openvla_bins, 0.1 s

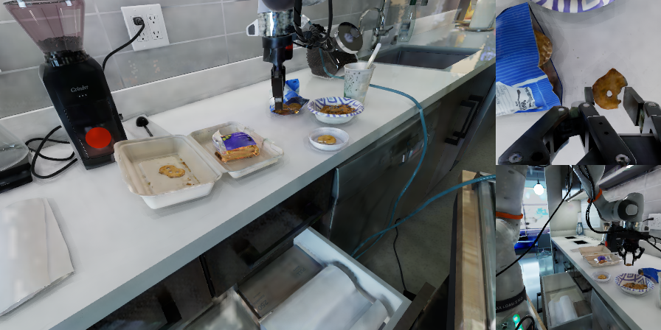R 87 -172 675, 10 84 54, -16 55 -82, 32. Camera 301, -8 -83 -56

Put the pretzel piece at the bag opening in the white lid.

132 130 124 129 128 128 1
